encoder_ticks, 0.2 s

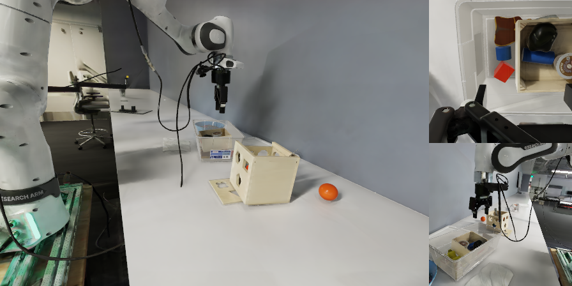R joints 2 13 13 -100 -6 113 34, 613 137 198, 2 -3 -100, 29 96 -3, 87. Camera 205 -636 344, 43 85 -31, 90 -44 5
2069,2197,2193,912,1983,3339,2432,87

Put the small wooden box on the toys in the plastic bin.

2064,2200,2195,916,2007,3333,2415,87
